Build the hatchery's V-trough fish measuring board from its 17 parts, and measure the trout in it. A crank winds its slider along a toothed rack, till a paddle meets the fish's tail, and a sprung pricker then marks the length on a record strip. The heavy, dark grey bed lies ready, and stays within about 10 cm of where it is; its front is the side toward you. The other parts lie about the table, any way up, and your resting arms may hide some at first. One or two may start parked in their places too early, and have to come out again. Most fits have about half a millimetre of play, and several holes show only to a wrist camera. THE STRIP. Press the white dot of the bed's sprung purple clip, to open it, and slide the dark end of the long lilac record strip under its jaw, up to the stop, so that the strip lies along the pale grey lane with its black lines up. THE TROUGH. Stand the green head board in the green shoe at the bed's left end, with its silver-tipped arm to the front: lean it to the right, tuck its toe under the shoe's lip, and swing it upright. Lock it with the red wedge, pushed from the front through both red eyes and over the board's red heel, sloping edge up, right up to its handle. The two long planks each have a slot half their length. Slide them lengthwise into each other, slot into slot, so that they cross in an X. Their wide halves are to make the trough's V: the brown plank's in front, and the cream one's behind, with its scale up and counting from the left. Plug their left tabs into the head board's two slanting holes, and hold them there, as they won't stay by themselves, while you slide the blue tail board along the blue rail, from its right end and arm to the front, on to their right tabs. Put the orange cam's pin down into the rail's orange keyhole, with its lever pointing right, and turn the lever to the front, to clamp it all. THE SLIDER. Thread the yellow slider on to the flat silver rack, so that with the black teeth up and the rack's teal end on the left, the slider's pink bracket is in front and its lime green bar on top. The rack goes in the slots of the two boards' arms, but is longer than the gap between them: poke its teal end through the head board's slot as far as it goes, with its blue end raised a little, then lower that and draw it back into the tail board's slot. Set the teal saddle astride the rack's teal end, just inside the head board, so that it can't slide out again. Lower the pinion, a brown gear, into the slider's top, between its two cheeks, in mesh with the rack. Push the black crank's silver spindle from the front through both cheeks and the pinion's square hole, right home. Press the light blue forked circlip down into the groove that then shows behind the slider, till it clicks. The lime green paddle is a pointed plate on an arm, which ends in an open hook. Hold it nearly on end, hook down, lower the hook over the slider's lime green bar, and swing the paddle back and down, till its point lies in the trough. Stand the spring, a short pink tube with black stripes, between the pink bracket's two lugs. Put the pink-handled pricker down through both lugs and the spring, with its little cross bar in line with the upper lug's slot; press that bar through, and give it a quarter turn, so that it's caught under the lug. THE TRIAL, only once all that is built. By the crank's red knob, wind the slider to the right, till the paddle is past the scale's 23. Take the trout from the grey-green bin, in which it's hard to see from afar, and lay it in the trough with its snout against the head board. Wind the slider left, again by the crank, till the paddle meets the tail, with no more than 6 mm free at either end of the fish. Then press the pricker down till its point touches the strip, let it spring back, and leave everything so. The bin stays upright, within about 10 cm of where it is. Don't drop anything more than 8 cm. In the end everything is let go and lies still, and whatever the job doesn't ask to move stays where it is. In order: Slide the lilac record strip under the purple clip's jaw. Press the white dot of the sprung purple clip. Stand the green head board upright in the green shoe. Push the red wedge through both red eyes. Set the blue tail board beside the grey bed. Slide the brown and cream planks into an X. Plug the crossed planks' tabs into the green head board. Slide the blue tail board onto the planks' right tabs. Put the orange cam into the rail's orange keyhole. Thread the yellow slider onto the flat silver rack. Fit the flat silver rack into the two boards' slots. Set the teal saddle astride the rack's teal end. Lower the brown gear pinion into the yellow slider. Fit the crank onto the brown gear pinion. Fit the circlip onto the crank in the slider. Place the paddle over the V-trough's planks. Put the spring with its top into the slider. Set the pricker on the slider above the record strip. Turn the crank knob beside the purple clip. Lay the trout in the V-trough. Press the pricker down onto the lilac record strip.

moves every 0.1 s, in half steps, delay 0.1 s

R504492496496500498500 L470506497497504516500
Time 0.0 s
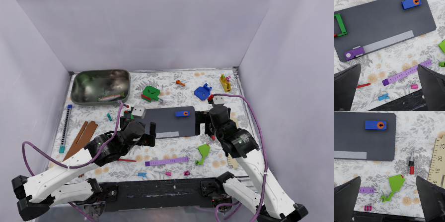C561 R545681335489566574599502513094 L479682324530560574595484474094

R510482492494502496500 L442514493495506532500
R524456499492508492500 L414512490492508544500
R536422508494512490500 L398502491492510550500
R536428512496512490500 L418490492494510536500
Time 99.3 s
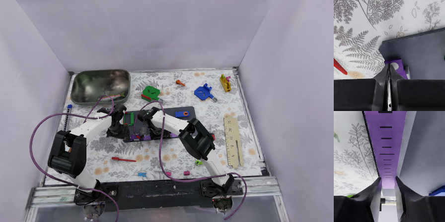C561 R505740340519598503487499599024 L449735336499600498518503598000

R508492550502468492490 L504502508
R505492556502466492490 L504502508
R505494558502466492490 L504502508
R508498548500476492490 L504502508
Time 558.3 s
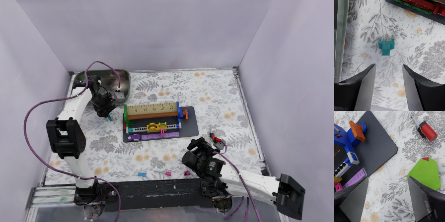C561 R543720326519544588579547459068 L420719367526596512544500410044

L496524510
L498520510
L498520510
L498520510
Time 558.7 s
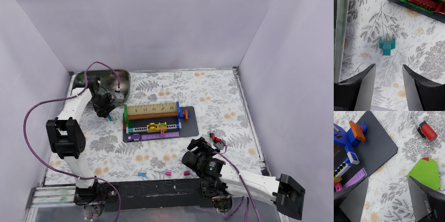C561 R543720326519544588579547459068 L419720367526596513544500410044

L498518508
L498510506
L498500504
hold
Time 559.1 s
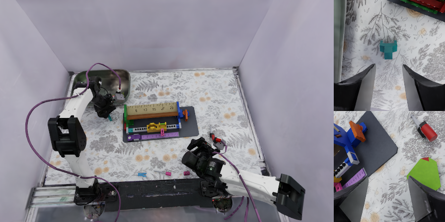C561 R543720326519544588579547459068 L419723368526596511542499409044

hold
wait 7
L508506504502498500500
L512516511
L516526511
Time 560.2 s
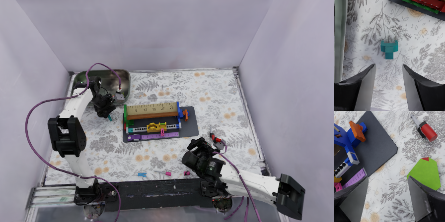C561 R543720326519544588579547459068 L419723368525596512542500409044

L518532509
L518538503
L516532503
L518532499
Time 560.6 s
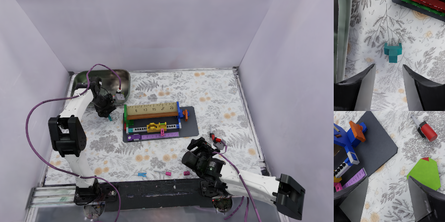C561 R543720326519544588579547459068 L419725369525596514542502409044

L518530499
L520534495494498500500
L520534495494498500500
L520530497
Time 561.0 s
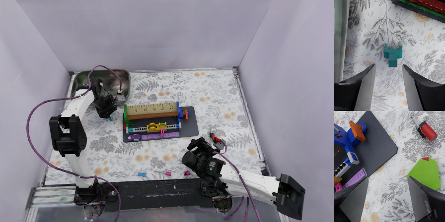C561 R543720326519544588579547459068 L419727369525596514542502409044

L518526495
L516520497
L516518495
L514518495
